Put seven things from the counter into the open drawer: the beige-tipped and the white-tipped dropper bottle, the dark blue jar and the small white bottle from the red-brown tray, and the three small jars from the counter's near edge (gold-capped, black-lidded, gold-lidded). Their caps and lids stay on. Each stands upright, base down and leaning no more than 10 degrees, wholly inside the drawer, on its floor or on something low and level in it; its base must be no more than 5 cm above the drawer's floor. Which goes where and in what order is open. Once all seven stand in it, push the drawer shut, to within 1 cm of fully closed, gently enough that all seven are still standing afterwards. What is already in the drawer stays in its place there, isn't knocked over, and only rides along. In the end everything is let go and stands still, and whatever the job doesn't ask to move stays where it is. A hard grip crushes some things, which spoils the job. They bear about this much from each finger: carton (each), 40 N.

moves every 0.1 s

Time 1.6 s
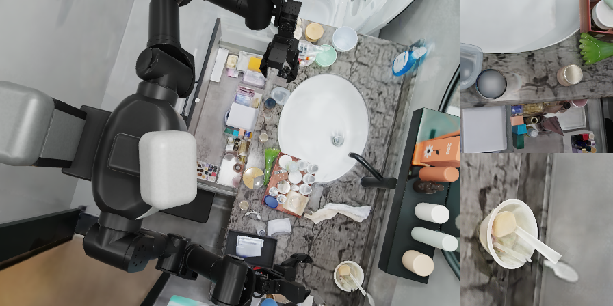C586 R574770163582556488487498401093e454763187 L542764330495592461407511536068e465714388

L502526487514526502500
L502532485513525503500
L500542486509518503500
L500549487506510502500
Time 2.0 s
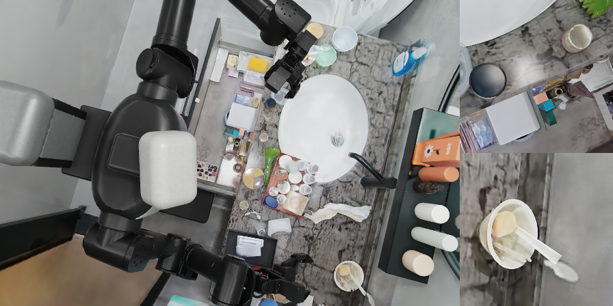C586 R574770163582556488487498401093e454763187 L544778324485596477422503562068e482702387

L498541492504504502500
L497529496502502502500
L499514499
L498505501
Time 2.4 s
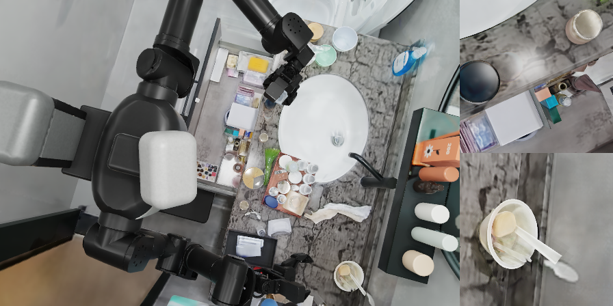C586 R574770163582556488487498401093e454763187 L543787322483597480423500564068e488698385

hold
hold
L498511498
L497523496
L494529496
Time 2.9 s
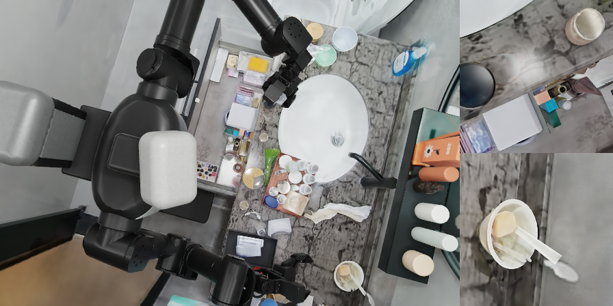C586 R574770163582556488487498401093e454763187 L543793320484597479424501564068e491697384

L493528496
L493525497
L494522498
L496513499501500500463
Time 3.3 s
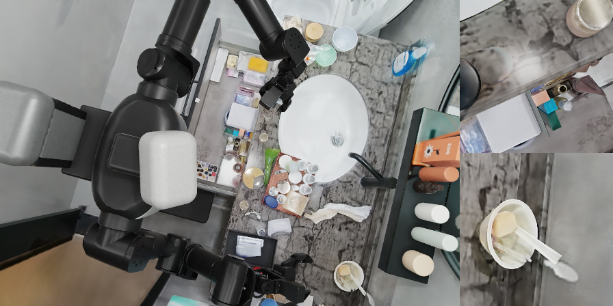C586 R574770163582556488487498401093e454763187 L541802319484597480424500564064e495696382

L498505500501500500463
L499500499500500500471
L499500500500500500488
L500500500500500500488
L500500500500500500487
hold
L500488500
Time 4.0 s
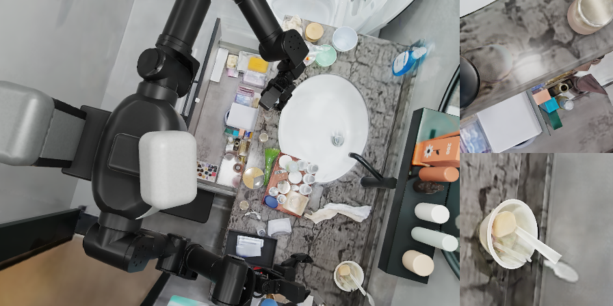C586 R574770163582556488487498401093e454763187 L540802319483597481424499564044e494697382

L500476500
L489466500
L475464503499498499490
L454481504498495499490
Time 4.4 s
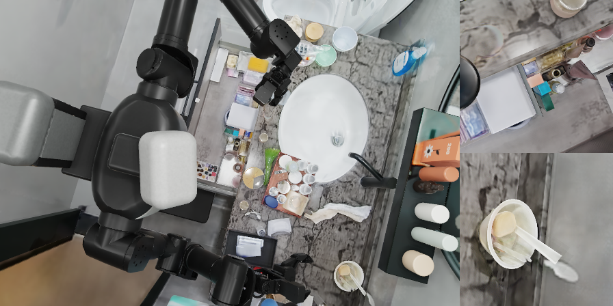C586 R574770163582556488487498401093e454763187 L532791322483597482423498563044e479704387

L441498507498493498490
L436521507497492500490
L442535508498492501490
L453550507499492502490
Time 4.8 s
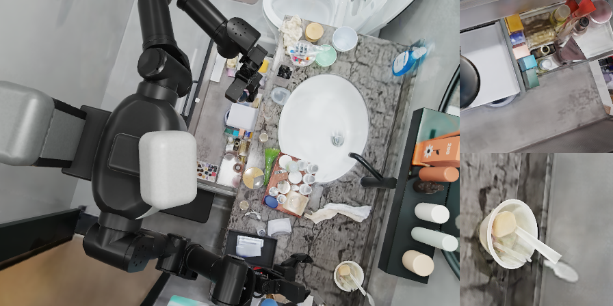C586 R574770163582556488487498401093e454763187 L510800326487597479416501555044e451716388

L462560504499491502490
L467565505500491502490
L467566506500492502490
L468566506500492502490
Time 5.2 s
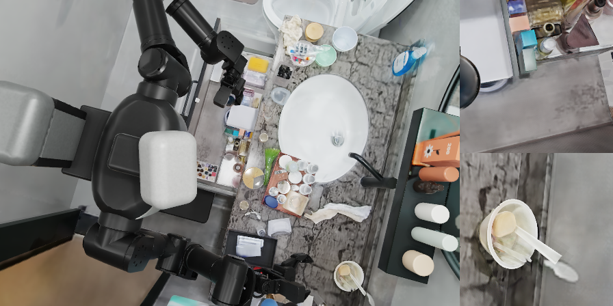C586 R574770163582556488487498401093e454763187 L499826328490597477410502544044e445718386

L470566506500492502490
L471566505500492502490
L471566505500492502490
L472567504500492501490
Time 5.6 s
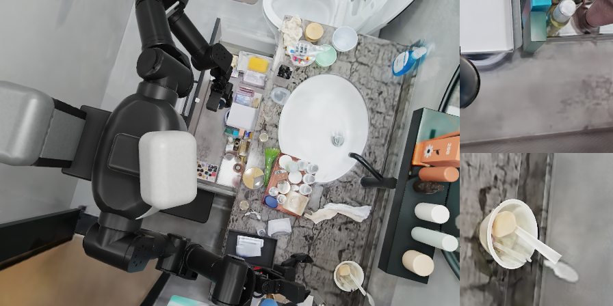C586 R574770163582556488487498401093e454763187 L488852330492597476406501534044e444729381

L473567503500492501490
L479568502500494501490
L486569501500496501490
L495561500
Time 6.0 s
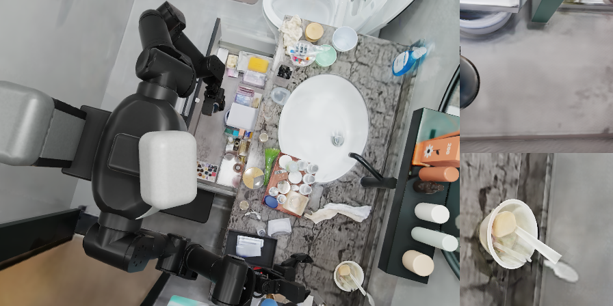C586 R574770163582556488487498401093e454763187 L481879331493597475404500527044e443744371

L499552499
L502537500
L501526500
L501518500
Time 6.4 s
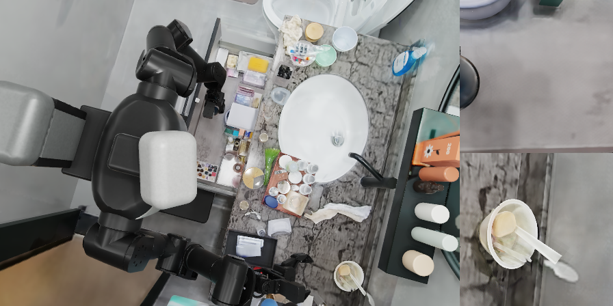C586 R574770163582556488487498401093e454763187 L481893331493597475404500526044e448753362

L501514500
L501508499
L501503499
hold
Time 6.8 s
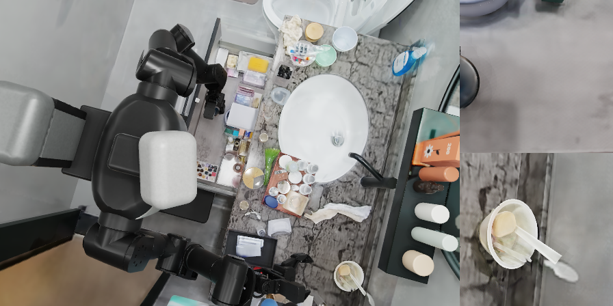C586 R574770163582556488487498401093e454763187 L481896331493597475403500526044e450755360

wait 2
L500501500
L500502500
L500502500
L500502500
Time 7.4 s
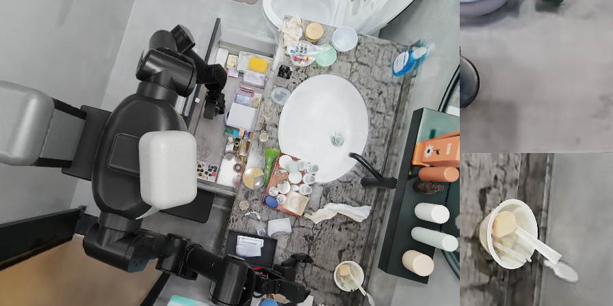C586 R574770163582556488487498401093e454763187 L481897331493597475404500526044e450756359

L500503500
L500502500
L500502499
L500502500
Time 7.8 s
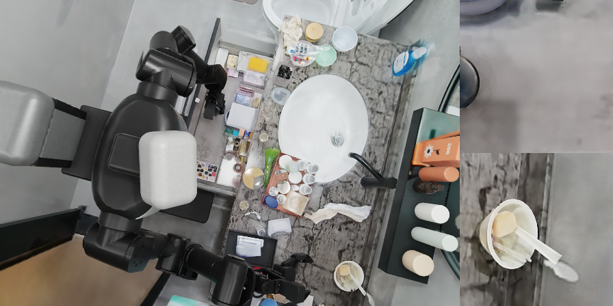C586 R574770163582556488487498401093e454763187 L481898331493597475404500526044e451756358

L500502500
L500503500
L500502500
L500500500
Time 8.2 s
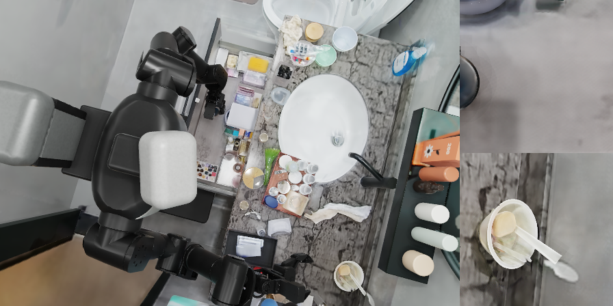C586 R574770163582556488487498401093e454763187 L481898331493597475404500526044e452757358

hold
L500499500
hold
hold
